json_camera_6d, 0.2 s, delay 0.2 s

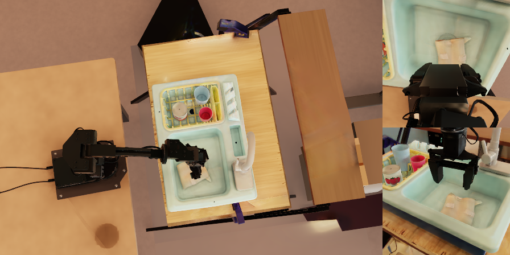R 1 105 1266, -3 21 98, 31 93 -19, 51. Camera 1381, -1 -20 -98
{"arm": {"position": [0.001, 0.105, 1.266], "rotation": [0.951, -0.293, 0.093, 0.306, 0.932, -0.193], "gripper": 0.051}}

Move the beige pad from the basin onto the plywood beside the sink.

{"arm": {"position": [0.006, 0.128, 1.298], "rotation": [0.944, -0.323, 0.072, 0.331, 0.924, -0.191], "gripper": 0.051}}
